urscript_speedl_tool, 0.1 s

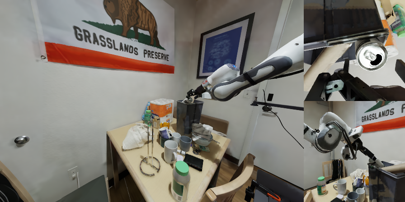R 338 128 745, -28 63 73, -96 -13 -26, 78. Camera 533, 0 21 98, 100 -1 0

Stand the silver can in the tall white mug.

speedl(in_tool([0.015, 0.000, 0.084, 0.01, 0.11, 0.01]), a=5)
rq_move(27)
